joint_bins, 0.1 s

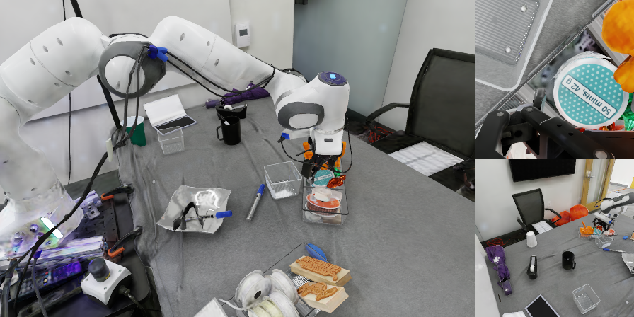R joints -14 63 -4 -62 16 129 55, 766 -197 65, 12 13 -98, 98 13 13, 84. Camera 252 -727 635, 33 75 -57, 89 -44 -7

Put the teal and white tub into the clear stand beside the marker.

128 128 128 128 128 129 128 255
